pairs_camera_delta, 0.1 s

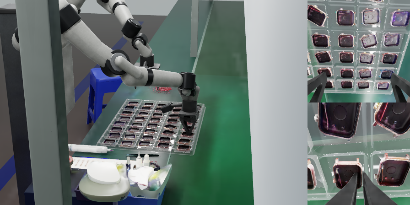R 138 113 1982, 0 94 35, 25 -34 91, 8. L -28 -66 2063, -1 93 37, -99 -6 13, 89. Camera 830, 0 -93 -36

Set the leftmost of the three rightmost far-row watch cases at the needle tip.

R: grip=-8
